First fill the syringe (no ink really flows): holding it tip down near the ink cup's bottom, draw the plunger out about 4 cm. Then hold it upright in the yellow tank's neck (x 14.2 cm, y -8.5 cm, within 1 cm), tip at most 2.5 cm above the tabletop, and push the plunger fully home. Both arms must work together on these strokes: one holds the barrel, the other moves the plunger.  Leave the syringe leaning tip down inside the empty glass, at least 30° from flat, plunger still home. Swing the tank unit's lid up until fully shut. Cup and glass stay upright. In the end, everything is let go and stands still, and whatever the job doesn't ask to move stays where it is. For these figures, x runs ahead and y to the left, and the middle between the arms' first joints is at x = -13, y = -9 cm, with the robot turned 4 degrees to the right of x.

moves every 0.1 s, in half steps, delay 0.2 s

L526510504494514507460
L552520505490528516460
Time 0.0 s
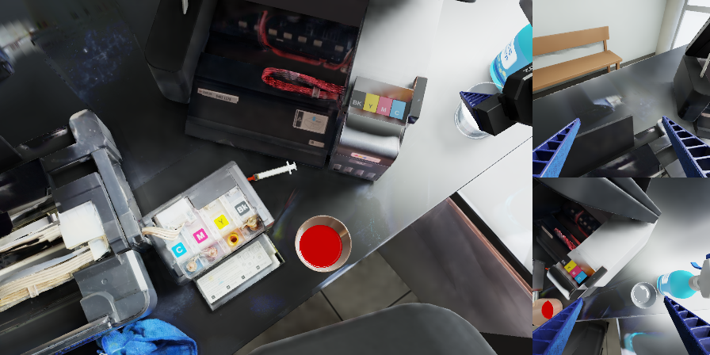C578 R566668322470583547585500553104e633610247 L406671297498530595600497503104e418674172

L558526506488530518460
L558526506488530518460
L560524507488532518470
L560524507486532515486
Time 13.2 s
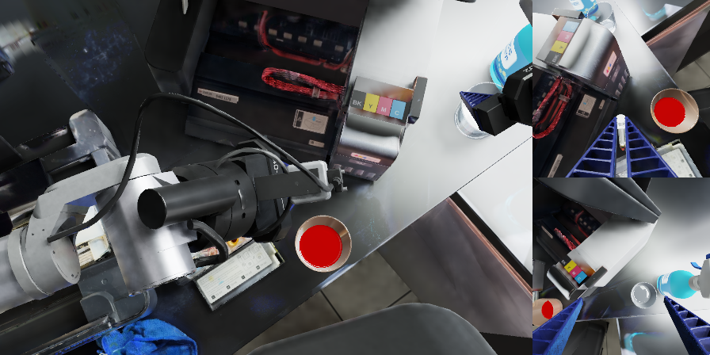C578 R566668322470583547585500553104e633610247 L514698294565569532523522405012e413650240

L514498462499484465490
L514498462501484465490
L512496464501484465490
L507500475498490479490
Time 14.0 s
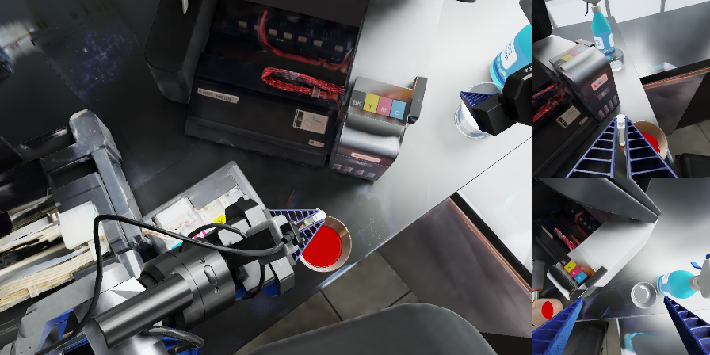C578 R566668322470583547585500553104e633610247 L519696283580537547547511412012e408668213

L504498491498496489490
L504496491501494488490
L504500489501492488490e516522456
L504498489501492486490
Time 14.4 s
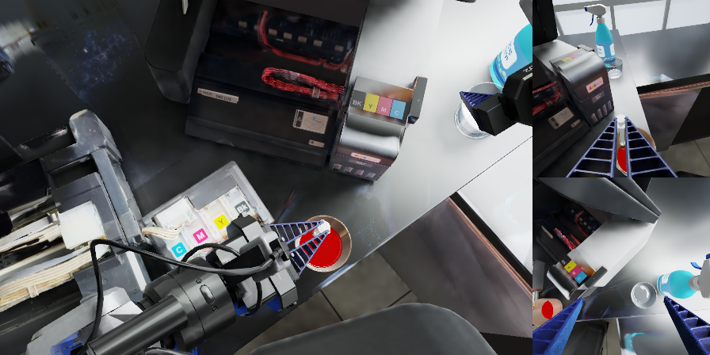C578 R566668322470583547585500553104e633610247 L520696280581529551552505415012e410672205

L504496489499494485490
L502502492498496491490
L501502494
hold
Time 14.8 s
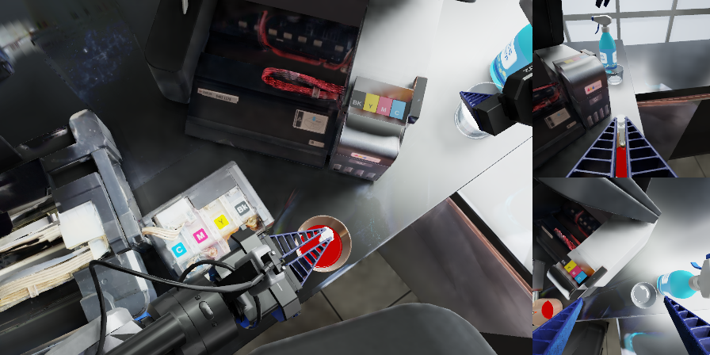C578 R566668322470583547585500553104e633610247 L520695278581521555556501417012e412675198

hold
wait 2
R502504502e500502498
R507512506e503504497
R514524511504502499500e504510491
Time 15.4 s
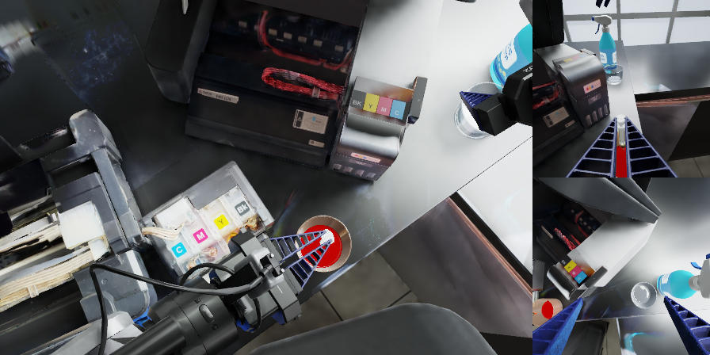C578 R566668322470583547585500553104e633610247 L521696277581521555556500417012e413675197

R520538512506502499500e507516485
R521554509506500499500e508522481
R523566505506498499500e509526479
R521572498506496501500e509528477
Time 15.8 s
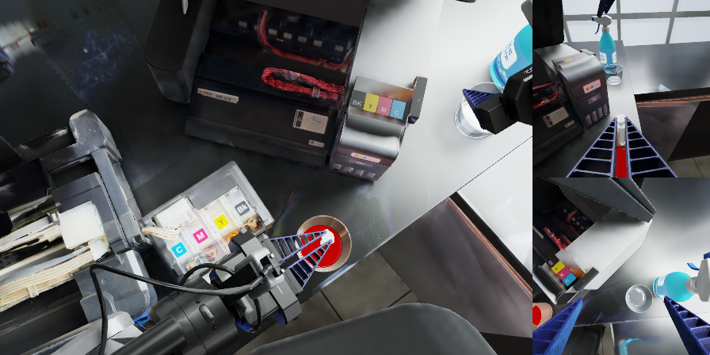C578 R569674324471581551585497552104e634612245 L521696277581521555556500417012e413675197

R516580491506494501500e508530473
R509586479506492501500e508534473
R495588464505488503500e507538469
R481586453505484505500e505538466
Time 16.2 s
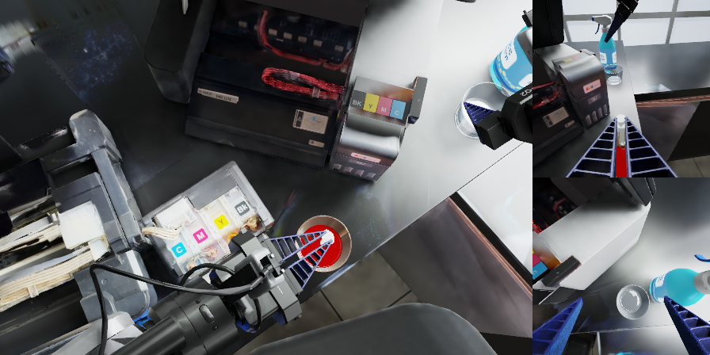C578 R574689325470578555583494555104e635618240 L521696277581521555556500417012e413675197

R466580441506482510500e504538464
R450572430506480511500e500540461
R436564417505478513500e498538461
R423550412506476518500e496536460
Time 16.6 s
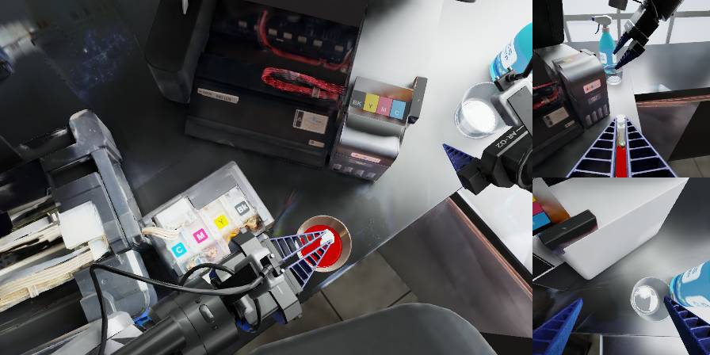C578 R569706316460572556576493564104e636626232 L521696277581521555556500417012e413675197

R414536404506476522500e494534460
R410520405505478524500e494532462
R408506406505480524500e492530463
R411492411507480524500e491528467
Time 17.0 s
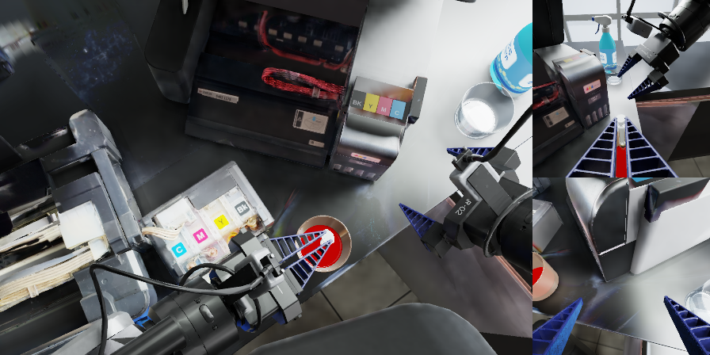C578 R553715298441563551564497577104e635634224 L521696277581521555556500417012e413675197

R417482419505482524500e492522472
R429478430504486519500e491518476
R442476445504490517500e492516480
R457478460503492513500e495510487
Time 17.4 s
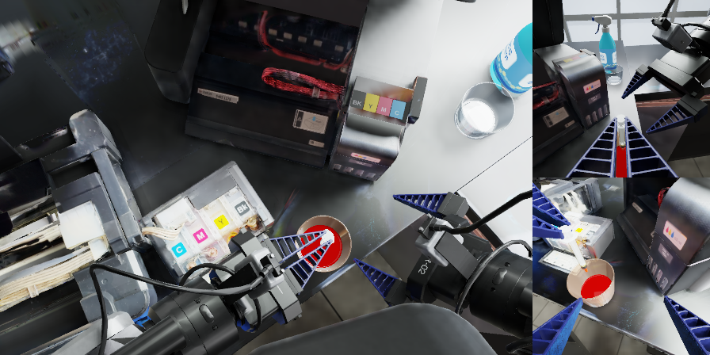C578 R535713280425549545552502585104e634639218 L521696277581521555556500417012e413675197

R476488477502496509500e497506493
R490494492e498502498
hold
hold
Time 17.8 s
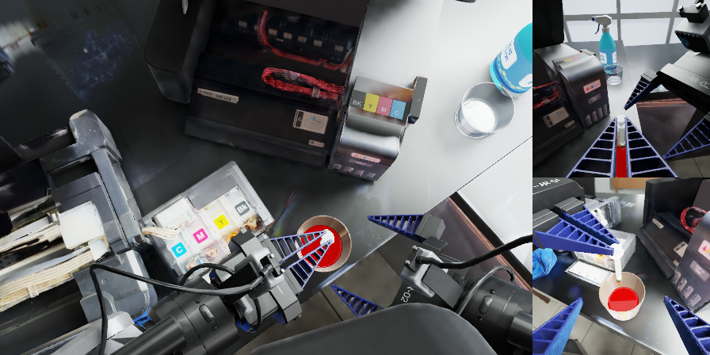C578 R528709273419542542548504588104e633641215 L521696277581521555556500417012e413675197

hold
hold
R494508501503502503460 L500512500
R487516503507504506460 L500522502
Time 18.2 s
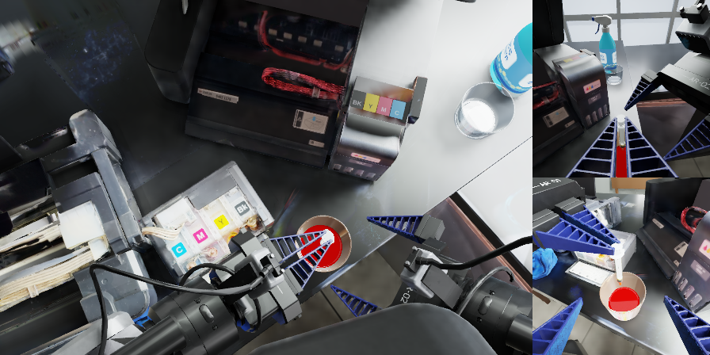C578 R528709273419542542548504588104e632642215 L521696277581521555556500417012e413675197

R489516504507506506460 L500526500
R491514504505504505460 L500522500
R489514504505504505465 L500520500
R489514504505504503482 L500520500
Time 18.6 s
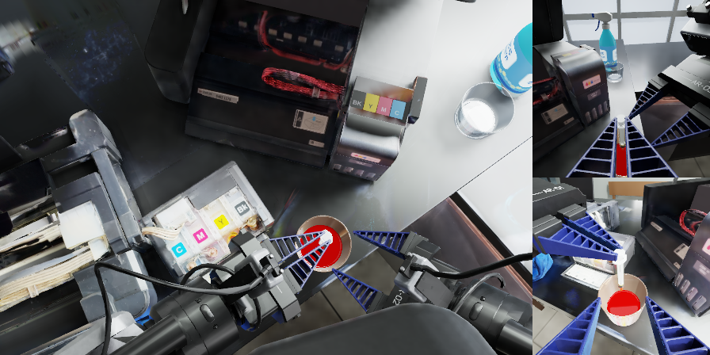C578 R526712274419537546550502586049e630647211 L520699278581520555556500417012e413675197

R491512502503502503495 L500518500
R491508504503502503500 L500516500
R491508504 L500514500
R491506504 L502514498
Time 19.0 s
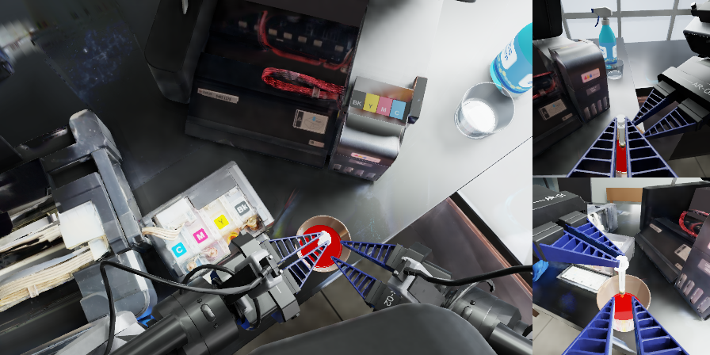C578 R524714275419533549552501585023e627652208 L520703278581520555556500417012e413676197

R493506505502500500500 L502514498
R493504505 L500512500
R495504505 L500510500
R495504503502502500500 L500508500
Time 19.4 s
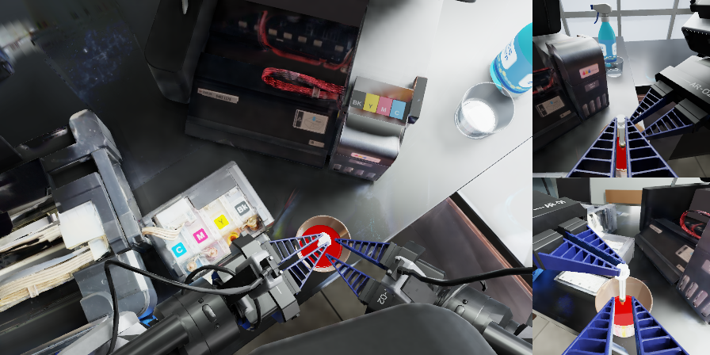C578 R522715276419532550553500585023e625655208 L520705278581520555556500417012e413676197

R495504503 L500508500
R496504501 L500508500
R495502503 L500508500
R495502503 L500508500
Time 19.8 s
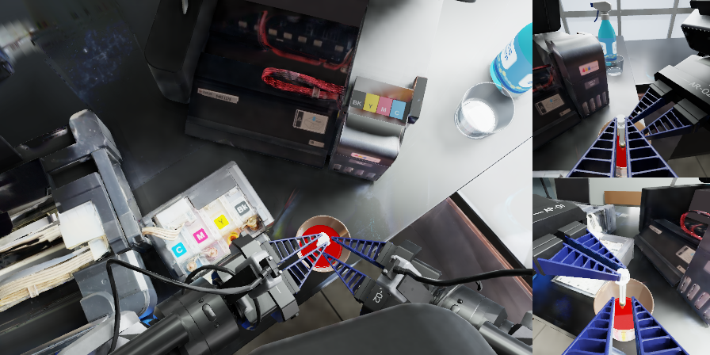C578 R521716276420531551553500585023e624657207 L520707278581520555556500417012e413676198

R493502505 L502510500
R493504505 L502510500
R495502503 L500508500
R495502503 L500508500
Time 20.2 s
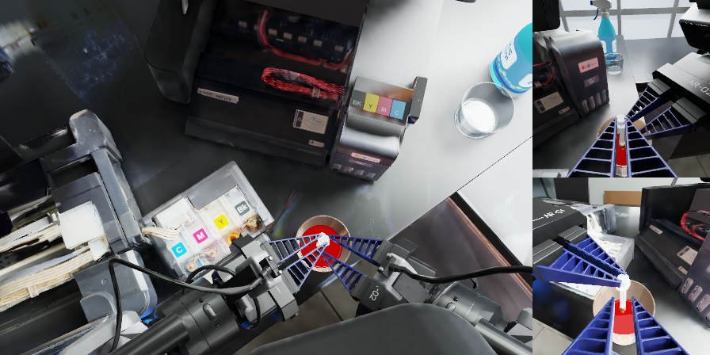C578 R520716277420531551553500585023e624658208 L520708278581520555556500417012e413676198

R495502503 L500510498
R495502503 L500508498
R498502502 L500504500
hold
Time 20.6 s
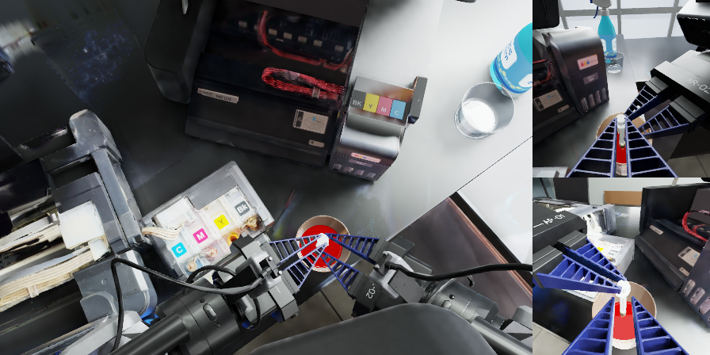C578 R519717278420531551553500585023e623659208 L520710278581520555556500417012e414676198

hold
hold
R500500500500500500477
R500500500500500500477
R500500500500500500491
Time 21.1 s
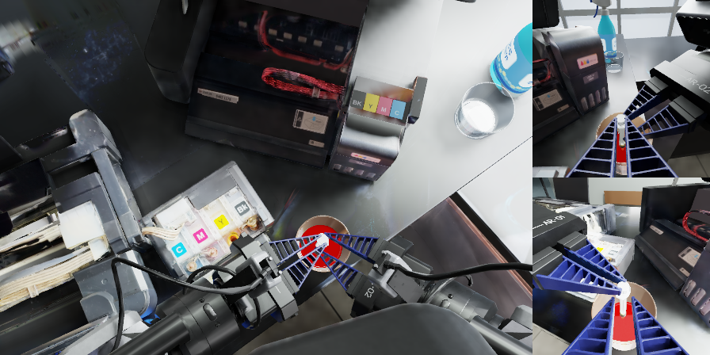C578 R518717278420531551553500585016e623660208 L520710278581521555556500417012e414676198

R500500500500500500493
R500500500500500500493
R500500500500500500493
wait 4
L500490500
L500480500
L500472500
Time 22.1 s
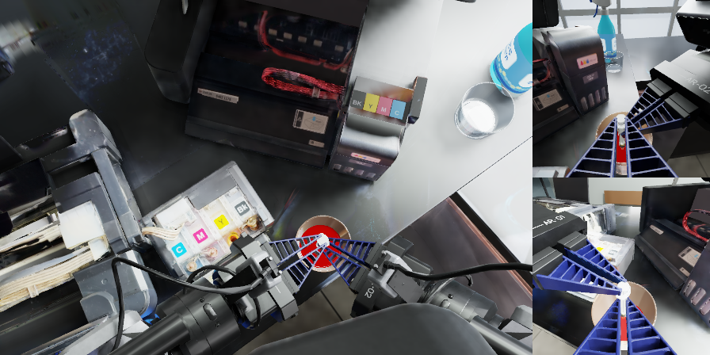C578 R519717278420531551553500585008e623660208 L520710278581521555556500417012e413676198

L500470500
L500470500
L500472500
L500472500
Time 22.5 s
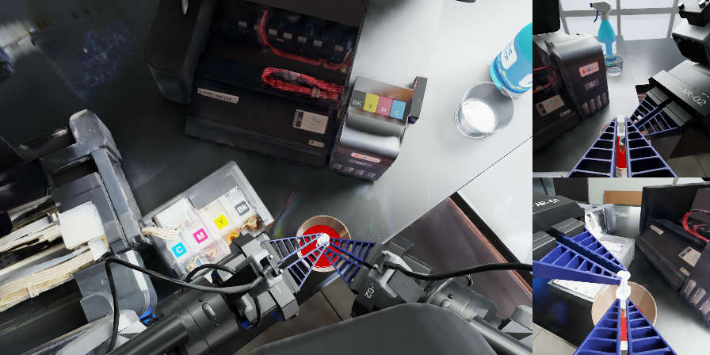C578 R519717278420531551553500585008e623660208 L520705278581521555556500417012e413676198

L500472500
L500482500
L500492500
hold
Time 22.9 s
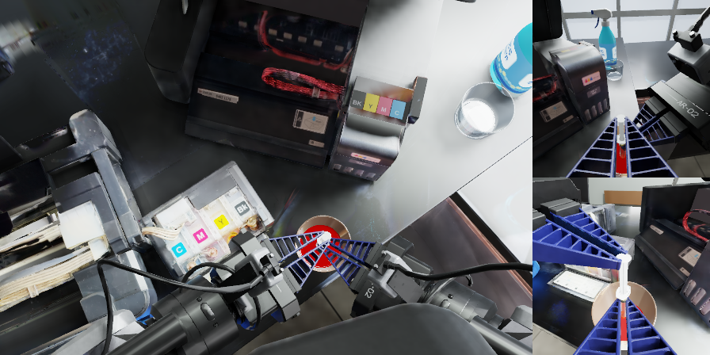C578 R519717278420531551553500585008e623660208 L520700278581521555556500417012e413675197

hold
hold
hold
R498488502 L498488500
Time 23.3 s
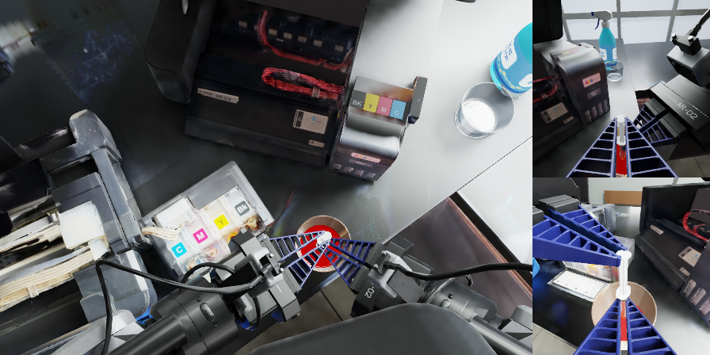C578 R519717278420531551553500585008e623659208 L520700278581521555556500417012e413675197

R494476501 L496476499500498500490
R494470501500498502493 L494472499
R494470499 L494470499
R496476501 L496476499
R492478500500498500493 L494478501502498498490
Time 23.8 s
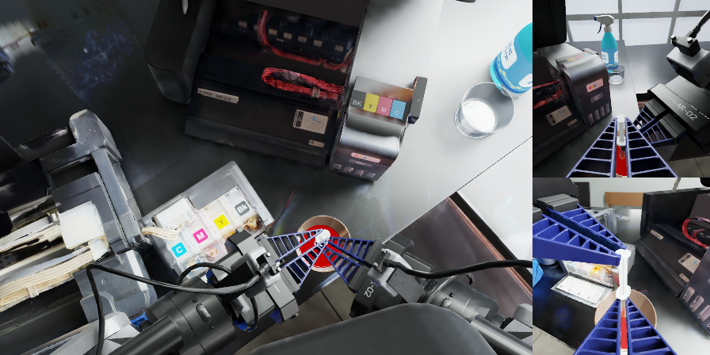C578 R517713278419531550553500585008e624658209 L519695278580521556557500418012e412675196

R488476499500496500493 L488478499
R486472499 L486476499500496500490
R484472501500496500493 L485476501
R487480501 L489482502
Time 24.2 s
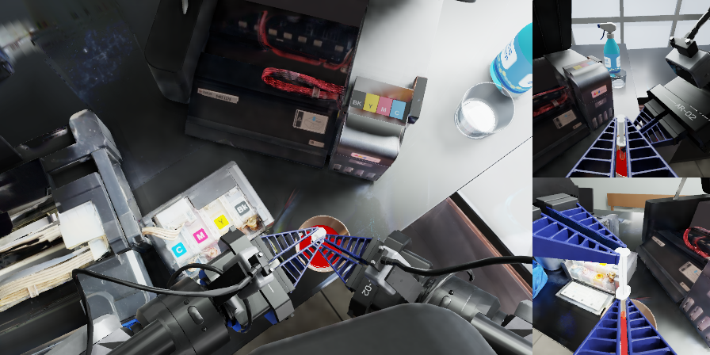C578 R516708278418531549551500586008e625658210 L517690278580520557558500419012e411673195

R484486501500496500493 L484490501500496500490
R476490499500494500493 L478492499500494500490
R471490500500492500493 L473494500500494500490
R471488500500492502493 L471492500500494500490
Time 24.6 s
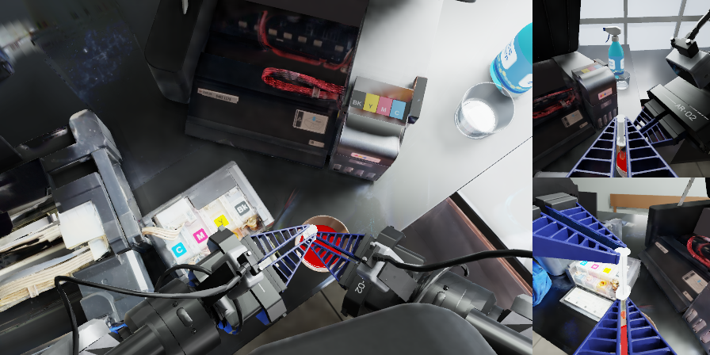C578 R512705278417531547549500587008e625659213 L514687278578520559560500420012e410672193

R478490499 L478494499
R478496499500496500493 L478500499500494500490
R471498500500494500493 L473502500500494500490e497490475
R469498500500492500493 L471502500500494502490
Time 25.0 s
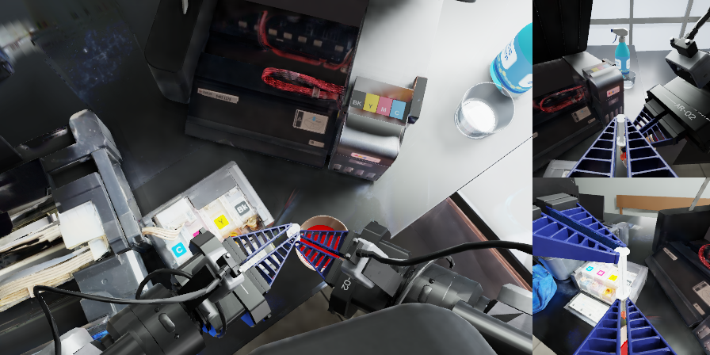C578 R507703278415531543545500589008e624663219 L508685278575519563564500423012e408668188

R469498500500492500493 L471502502500492502490
R475498501 L477502501
R477500501500496502493 L478504499
R476502499 L478506499500496500490
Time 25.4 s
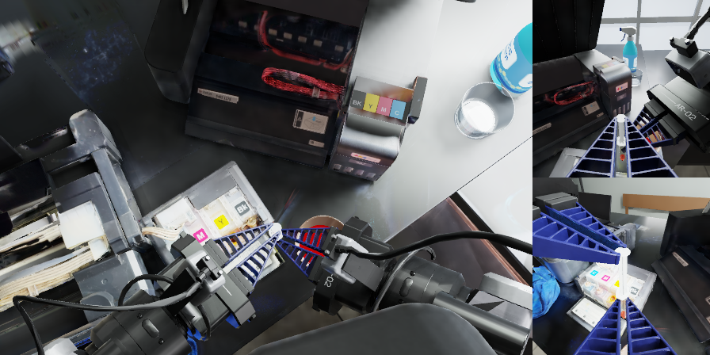C578 R501703278414532539541500591008e622667224 L503685278573520566567500426012e407666184

R478504499502498500493 L477508501
R480502500 L479506502e489478496
R480502500500496500493 L479506502
R482500500 L482504500500498502490
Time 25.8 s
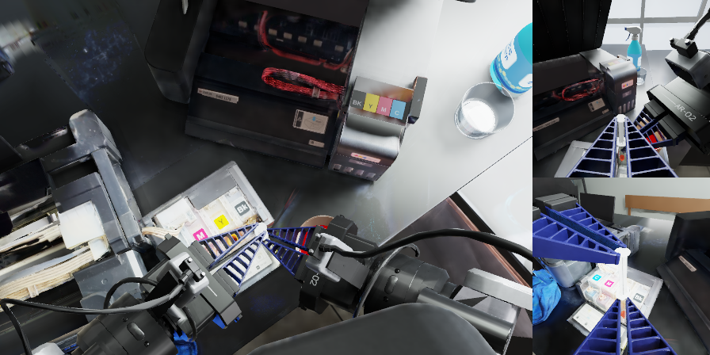C578 R497704278413531538540500592008e619671226 L499686278571519567569500427012e405662182

R487500501 L487504501
R488502499 L488506499500498500490
R488504499 L487506501
R490504500 L488508499
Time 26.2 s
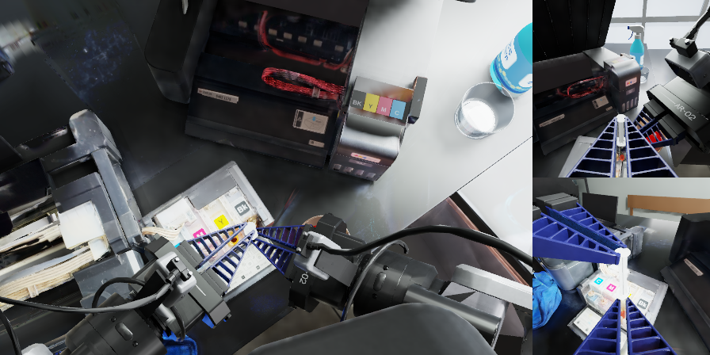C578 R494704279412531536538500592008e617674229 L496686279571520568569500428012e403659182

R490504500500498500493 L490508500
R490504500 L490508500500498502490
R492502500 L492506500
R492502500 L492504500
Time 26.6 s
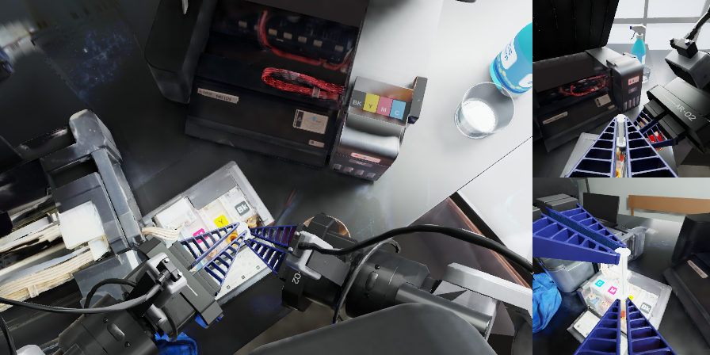C578 R491705279412531536538500593008e615676229 L493687279570519569570500428012e402657181

R492502500 L492504500
R494502501 L492506500
R494502501500498500493 L494506501
R494502501 L492506500
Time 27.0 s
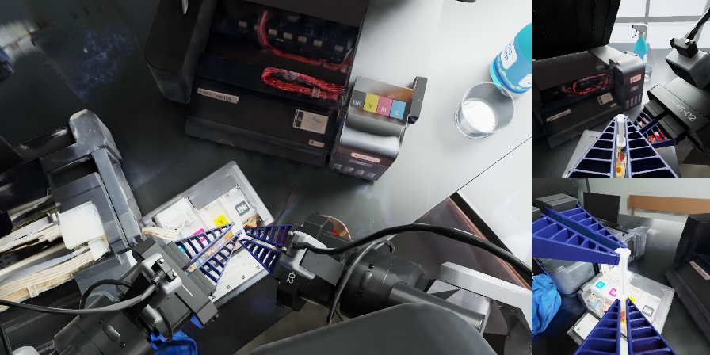C578 R490705279412531536537500593008e613677230 L492687279570519569570500429012e401656181

R494502499 L492506500500498500490
R494504499 L492506500
R492502500 L492506500
R492502500 L492506500
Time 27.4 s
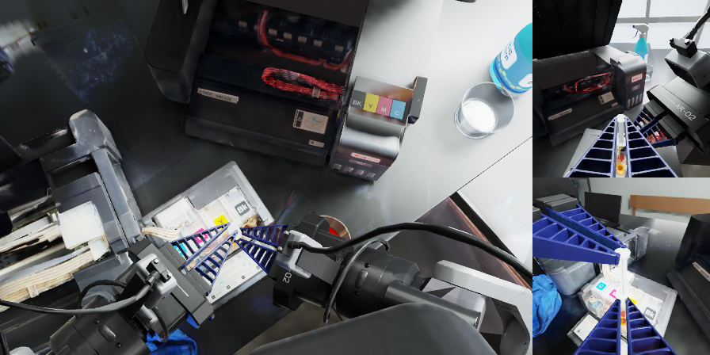C578 R488705279411531535537500593008e612678231 L491687279569519570571500429012e401654181

R494502499 L492506500
R496502499 L496506501
L498504502
L498504500
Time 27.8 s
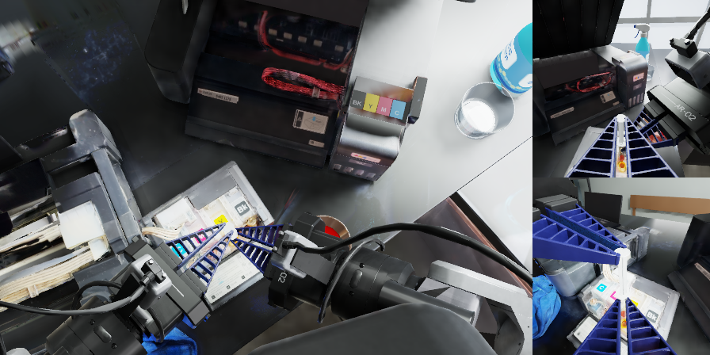C578 R487706279411531535537500593008e611679231 L489688279569519570571500429012e400653181

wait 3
R502512498 L500514500
R502522498 L502524500
R504526499 L504526501
R504516501 L502514500
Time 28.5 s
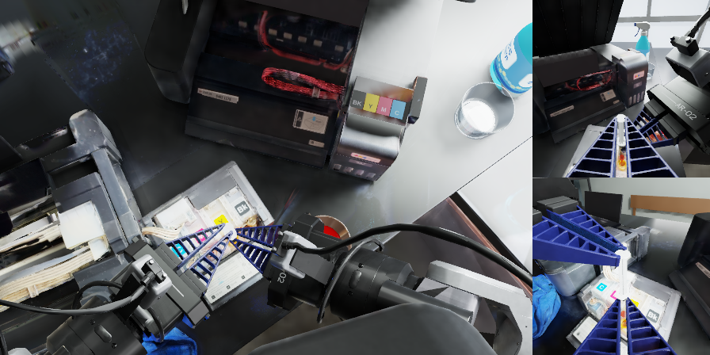C578 R487708279411531535537500593008e611679230 L489690279569519570571500430012e401654181

R502514500 L500512500
R502518500 L500516500
R502514500 L500514500
R500512500 L500510502
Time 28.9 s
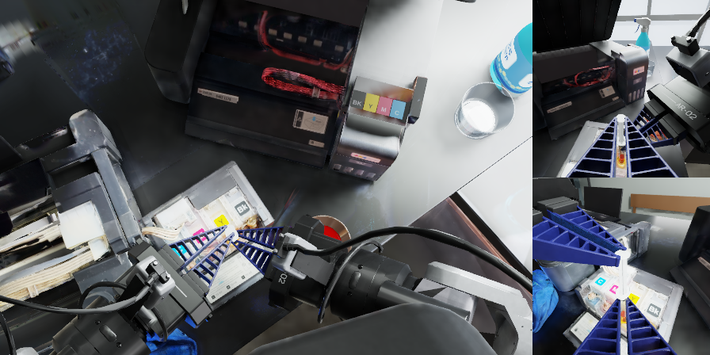C578 R488711279411530535536500593008e611679230 L490693279569519570571500430012e401655181

R500514502 L500512502
R502512500 L502512500
R504510501 L504508501
R504508499 L502506498
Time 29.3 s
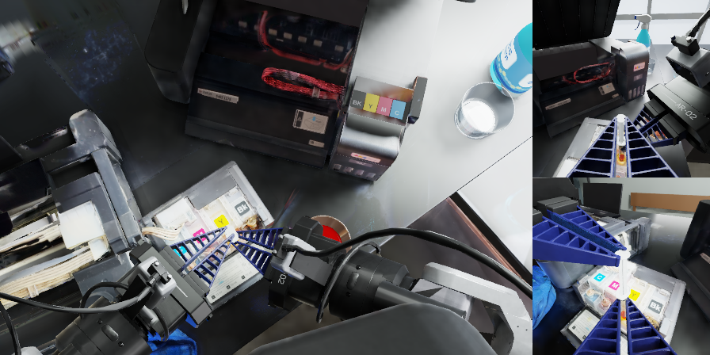C578 R487713279411531535537500593008e611679230 L489696279569520570571500430012e401656182

R505510495 L503504495
R507510497 L506504499
R508512502 L507504504
R508512502 L505500503
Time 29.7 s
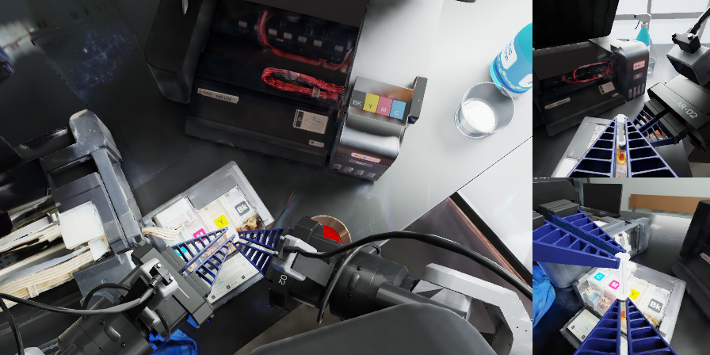C578 R488714279411530535537500593008e611679229 L490697279569519570571501430012e402657182

R505510497 L505498497
R504512493 L504498493
R504512493 L504498493
R507512497 L504498499
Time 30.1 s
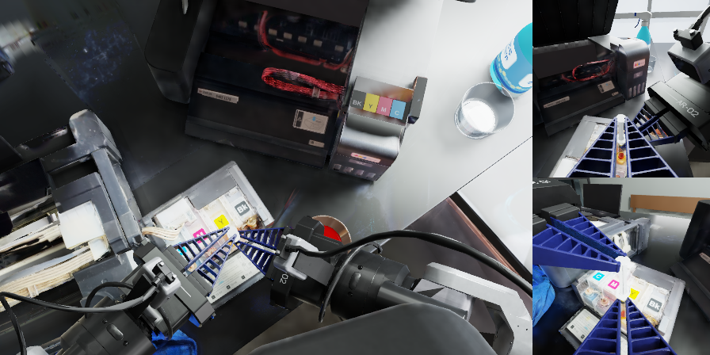C578 R488714279411529535537500593008e611679230 L490698279569520570571501430012e402658182

R508512500 L506498501
R508512500 L505496503
R505512497 L502496500
R503512495 L501496496
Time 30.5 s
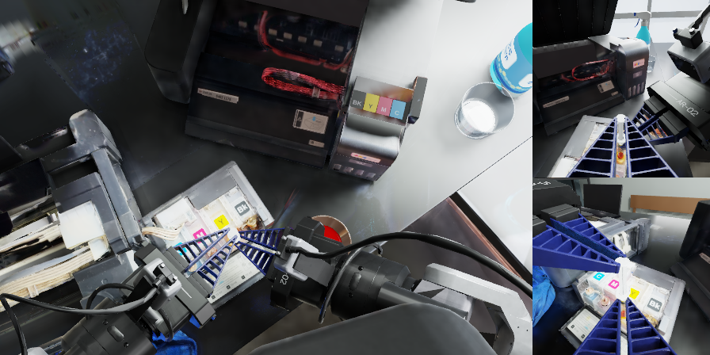C578 R488714279411529535537500593008e611679229 L490698278569520570571501430012e402658182

R503512495 L499496496
R502512498 L500498500
R504512501 L501500504
R504512501 L501500504
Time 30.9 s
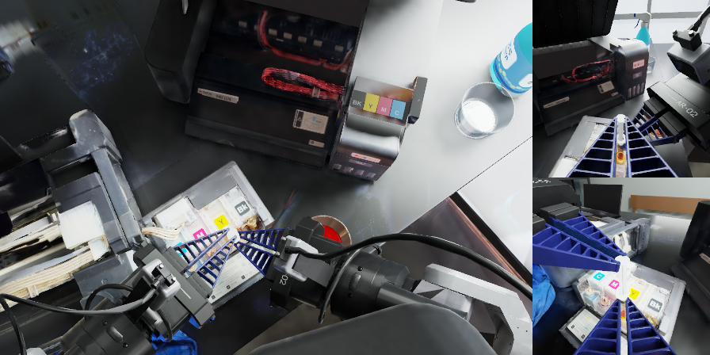C578 R488714279411529535537499593008e611679229 L490698278569519570571501430012e402657182

R500512500 L500500502
R498514500 L498500502
R500514498
R502514498
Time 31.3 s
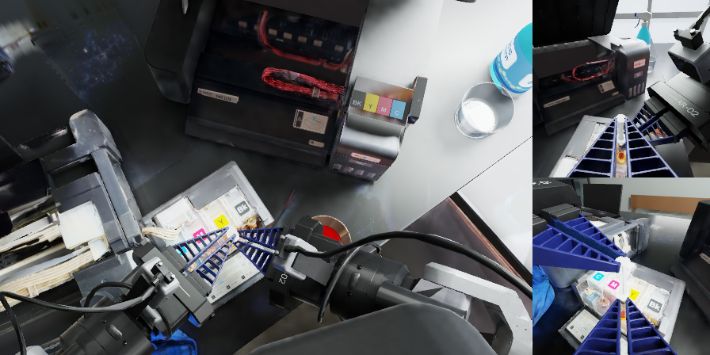C578 R487714279411529535537499593008e611679230 L490698279569520570571500430012e402657182

R503514497
R503514497
R503514497
R503514497
R503514497
R503514497
R503514497
R503514497
R503514497
R503514497
R503514497
R503514497
R503512495 L503496497
R504510493 L501494494
R505510497 L505494497
R506510499 L506496501
R505510497 L504498499
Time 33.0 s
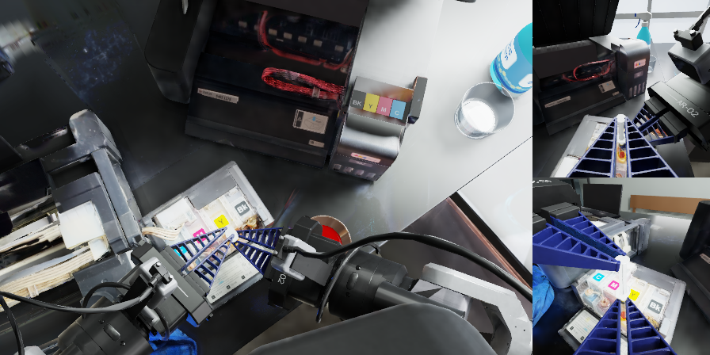C578 R487714279411529535537499593008e610679229 L489698279569520570571501430012e402657182

R504510493 L503496495
R503506495 L501498496
R505506497 L502498500
R506506499 L503500503
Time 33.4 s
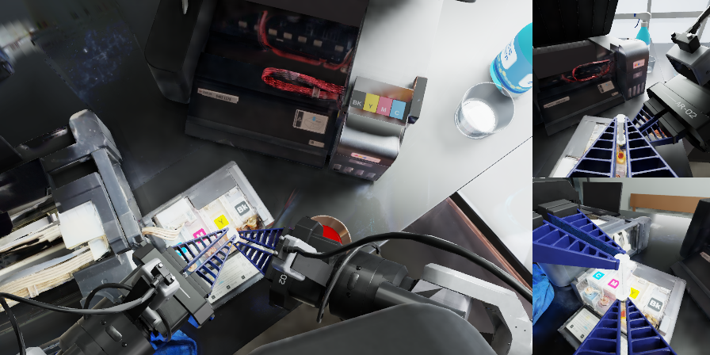C578 R488714279411530535537499593008e611679229 L490698278569520570571501430012e402657182

R506506501 L503500505
R505506497 L500498500
R503506495 L498498498
R503506495
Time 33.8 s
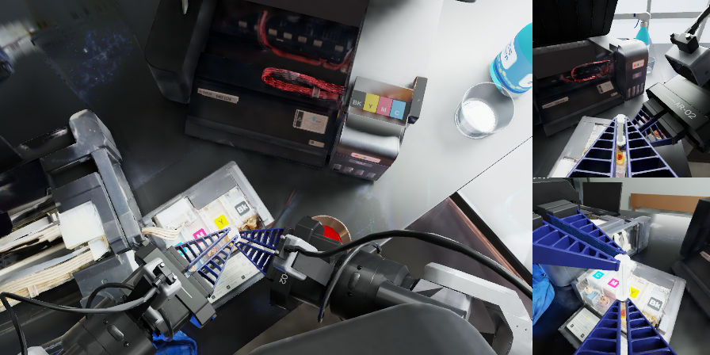C578 R488714279411530535537500593008e611679229 L490698278569520569571500429012e402658182

R500506498 L496502501
R500508500 L495502505
R502508500 L495502505
R498506500 L493502503
